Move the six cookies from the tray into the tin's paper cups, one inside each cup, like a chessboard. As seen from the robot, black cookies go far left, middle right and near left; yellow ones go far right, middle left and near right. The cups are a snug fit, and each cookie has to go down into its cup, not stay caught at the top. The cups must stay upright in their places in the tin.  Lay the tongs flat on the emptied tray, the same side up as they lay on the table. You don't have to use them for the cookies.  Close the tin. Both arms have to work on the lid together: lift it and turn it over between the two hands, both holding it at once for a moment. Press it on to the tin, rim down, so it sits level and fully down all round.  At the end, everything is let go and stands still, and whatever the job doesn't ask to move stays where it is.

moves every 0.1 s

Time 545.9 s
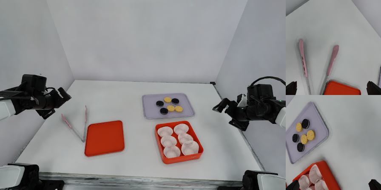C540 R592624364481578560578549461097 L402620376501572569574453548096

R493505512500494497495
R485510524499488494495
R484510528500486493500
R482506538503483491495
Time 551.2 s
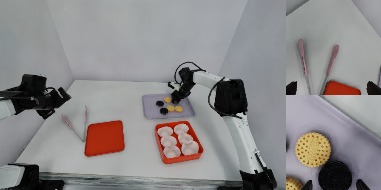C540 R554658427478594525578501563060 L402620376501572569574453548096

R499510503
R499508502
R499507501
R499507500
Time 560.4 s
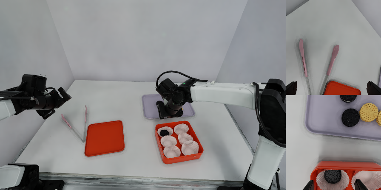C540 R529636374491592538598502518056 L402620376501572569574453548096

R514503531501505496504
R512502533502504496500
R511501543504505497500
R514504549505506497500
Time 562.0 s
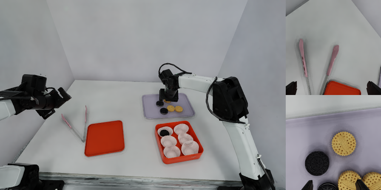C540 R537650417500589545600502496059 L402620376501572569574453548096

R512499525503503497500
R509496524503503497500
R510497521502503496500
R512499516501503496500
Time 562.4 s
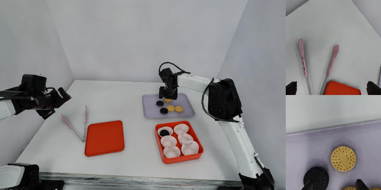C540 R537651424501588548600503493059 L402620376501572569574453548096

R512499512501502496500
R512498510501502496500
R511496511501502496500
R510495512501502496500
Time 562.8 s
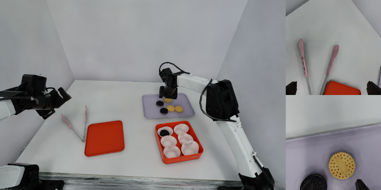C540 R538652427502588548600503492059 L402620376501572569574453548096

R510496512501502496500
R511497508501502496500
R511497504500502496500
R511495502500501496500
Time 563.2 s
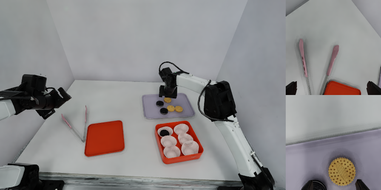C540 R538652429502588548600502491059 L402620376501572569574453548096

R510495502500501497500
R509494502501501497500
R509494503501501497500
R508494502501501497500
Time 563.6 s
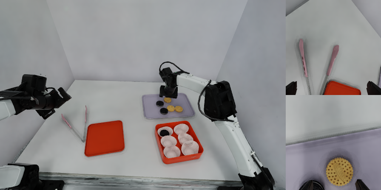C540 R539652429504588548599501490059 L402620376501572569574453548096

R506494502
R503495501
R500497500
R499498500
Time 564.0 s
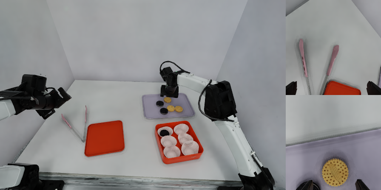C540 R541652430506587548599499489059 L402620376501572569574453548096

R499498500
R498498500
R498498500
R498498500
R498498500
R498498500
R498498500
R499498500
R499498500
R499498500
R499498500
R499498500
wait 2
R501505501
R502512502
R501518502
R501524502
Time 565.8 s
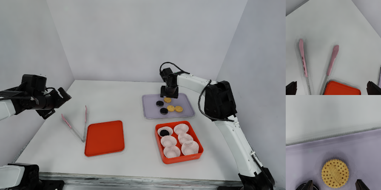C540 R541653430506587548599499490059 L402620376501572569574453548096

R501523502
R501523502
R501522502
R501521501
